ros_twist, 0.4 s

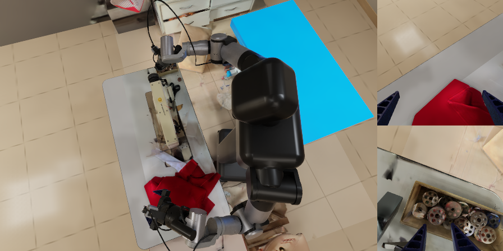R 466 -485 67, 28 -29 -92, -74 -68 -1, 32. L 437 330 202, 78 -20 -59, -26 -97 -2, 103. Camera 260 203 1123, 2 -27 -96, -100 -5 0

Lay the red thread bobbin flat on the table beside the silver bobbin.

right_twist: {linear: {x: 0.018, y: -0.008, z: -0.010}, angular: {x: 0.06, y: 0.06, z: -0.39}}
right_gripper: {position: 0.033}
left_twist: {linear: {x: 0.000, y: 0.000, z: 0.000}, angular: {x: 0.00, y: 0.00, z: 0.00}}
left_gripper: {position: 0.103}
